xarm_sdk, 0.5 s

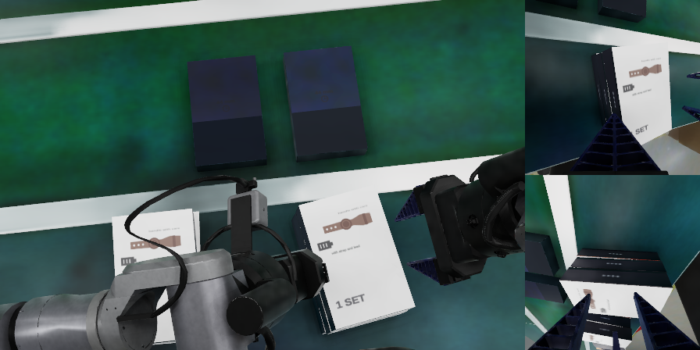R 295 -193 137, 9 31 -95, -98 -14 -14, 58. L 273 -48 137, 29 -39 -87, 2 -91 41, 0. Camera 139 16 1079, 27 -3 -96, -11 -99 0
right.set_servo_cartesian([294.8, -192.9, 137.4, -171.6, 16.9, -79.4])
right.set_gripper_position(473)
left.set_servo_cartesian([273.3, -47.6, 137.4, 154.8, -14.9, 8.1])
left.set_gripper_position(0)

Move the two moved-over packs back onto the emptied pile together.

right.set_servo_cartesian([294.2, -203.3, 156.1, -171.9, 17.1, -79.6])
right.set_gripper_position(656)
left.set_servo_cartesian([273.7, -36.9, 156.1, 154.9, -15.2, 8.3])
left.set_gripper_position(365)
